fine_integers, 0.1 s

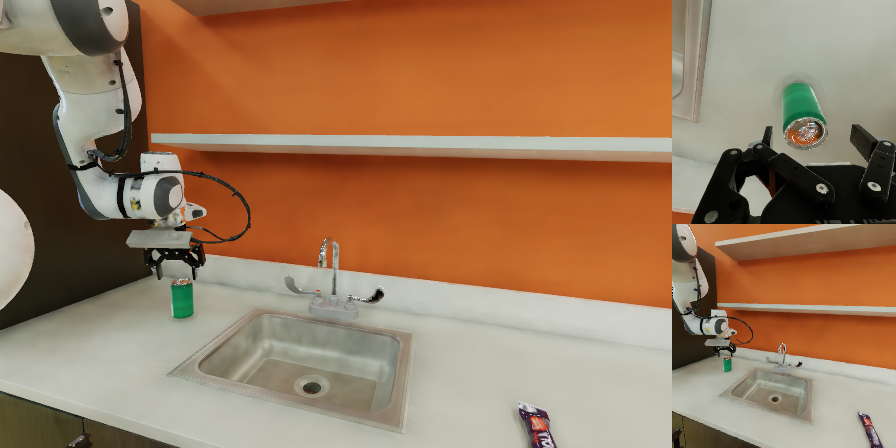R 629 266 230, 23 10 -97, -38 92 1, 87. Camera -90 -372 538, 95 26 -16, 27 -96 3
62868,26551,22951,-5615,28390,844,8676

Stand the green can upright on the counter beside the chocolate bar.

64272,26977,19674,-5613,28306,866,8780
